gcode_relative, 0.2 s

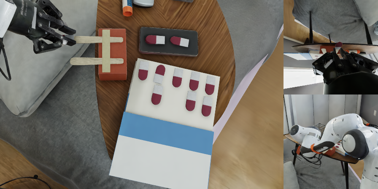R 586 -289 48, 11 -61 -78, 99 16 1, 25. Camera 299 -480 629, 27 0 -96, 10 -99 3

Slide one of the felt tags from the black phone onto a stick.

G91 G1 X1.2 Y-7.4 Z-0.1 A0.0 B0.0 C0.0 S0.0
